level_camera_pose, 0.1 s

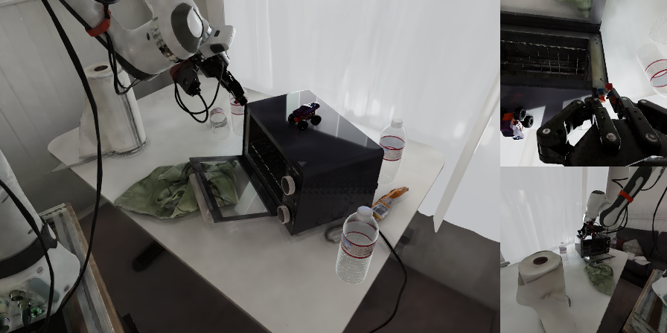R -53 407 813, 42 88 21, -44 0 90, 22. Camera 634, -4 62 78, 100 6 0
R487602453542588521456500590022

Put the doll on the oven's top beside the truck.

R495597447544589512474500596000
